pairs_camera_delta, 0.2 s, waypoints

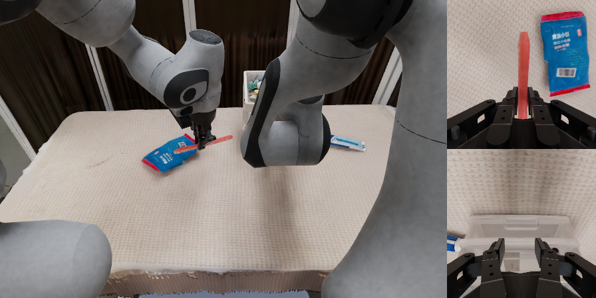R 174 -27 877, 4 27 96, -100 2 3, 40. L -69 -20 834, -10 64 76, -51 -69 52, 13. Camera 675, -3 -75 -66

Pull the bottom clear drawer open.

R: position x=+0 y=+37 z=+34 rotation rx=-0.9 ry=+0.4 rz=+0.2 grip=-1 | L: rotation rx=+0.0 ry=-0.1 rz=-0.1 grip=-13
